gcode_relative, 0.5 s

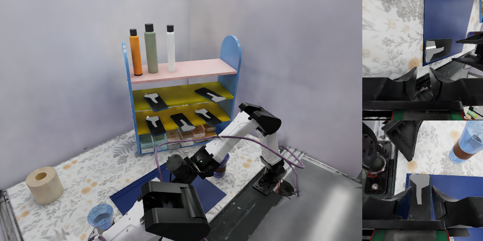R 155 216 86, 2 87 -49, 100 0 3, 44. L 124 320 52, 47 -60 -65, 1 -73 68, 28. Camera -201 457 750, 60 -59 -54, -70 -71 0

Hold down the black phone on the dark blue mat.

T1 G91 G1 X0.2 Y8.1 Z1.6 A-3.9 B-0.3 C-0.2 S44.1
T2 G91 G1 X-0.5 Y-8.5 Z-8.7 A0.1 B0.3 C-0.3 S26.8
